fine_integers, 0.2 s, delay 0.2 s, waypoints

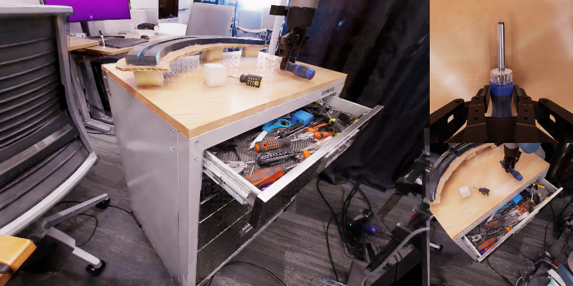R 621 -39 34, 0 0 -100, 0 -100 0, 32. Camera 243 613 186, 60 -57 -56, -65 -76 8
62050,-3886,3363,31382,33,-48,3215

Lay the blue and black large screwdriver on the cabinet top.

61995,-3884,2648,31383,71,-65,2
